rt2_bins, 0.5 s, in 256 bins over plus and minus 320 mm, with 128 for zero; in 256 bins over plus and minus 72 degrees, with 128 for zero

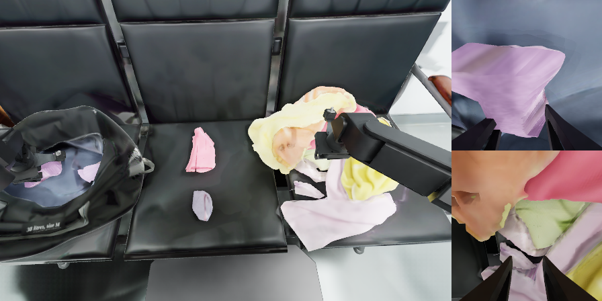R 516 -271 113, 8 0 -100, -1 -100 0, 35. L 499 658 40, 5 34 -94, -91 -37 -19, 47. Base. Camera 219 24 649, 51 0 -86, 0 -100 0

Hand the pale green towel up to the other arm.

0 134 123 118 126 125 121 152 128 128 129 129 129 128 248 128 128 128
